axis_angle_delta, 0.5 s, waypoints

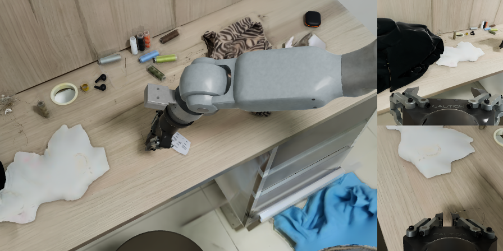R 560 -46 34, 24 37 -90, 88 -48 4, 15. L 296 440 204, 74 -33 -59, -40 -92 2, 101. Camera 85 102 977, 44 -24 -87, -48 -88 0

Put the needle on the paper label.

right position: 0.9 0.0 -0.1; rotation: 0.03 -0.01 -1.00 33.4; gripper: 1.4
